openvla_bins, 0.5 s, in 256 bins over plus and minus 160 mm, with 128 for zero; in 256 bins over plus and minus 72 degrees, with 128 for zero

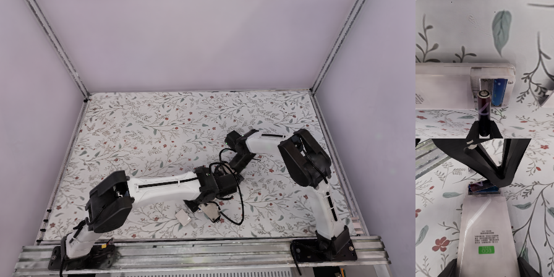R 41 185 920, -63 76 16, -66 -63 40, 54. L -44 213 870, -18 29 94, -75 58 -33, 9. Camera 889, 1 -55 -83

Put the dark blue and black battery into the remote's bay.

128 128 128 128 128 128 38 129 132 131 128 127 129 0
